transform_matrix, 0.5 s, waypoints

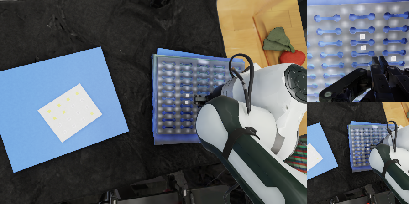R 519 -86 82, 0 0 -100, -5 100 0, 2. Camera 448 238 720, 10 -25 -96, 5 -96 26
matrix: -0.999 -0.045 0.004 0.519 -0.045 0.999 0.004 -0.086 -0.004 0.004 -1.000 0.082; gripper: 0.002

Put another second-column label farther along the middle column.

matrix: -1.000 -0.001 -0.002 0.553 -0.001 1.000 0.003 -0.051 0.002 0.003 -1.000 0.062; gripper: 0.021
